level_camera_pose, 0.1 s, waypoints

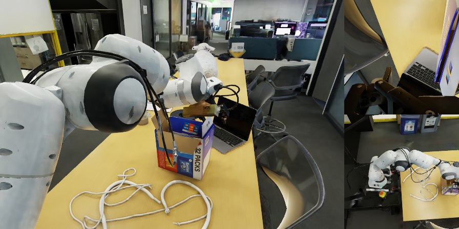R 189 433 789, 43 88 22, -83 28 48, 88. Camera 706, 0 44 90, 100 1 0
R547608447543588522417528548088

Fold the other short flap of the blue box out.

R551611445527590534414506551088
